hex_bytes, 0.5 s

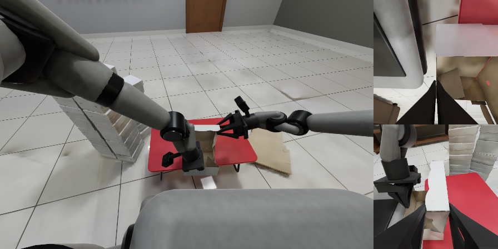R 125 370 340, -95 31 -4, -1 10 100, 34. L 48 468 235, 35 94 -2, -1 2 100, 1. Base. Camera 542, 0 71 70, 100 0 0

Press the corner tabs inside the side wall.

7D17C07D58297F48196C1800800800800800800FFF800800800
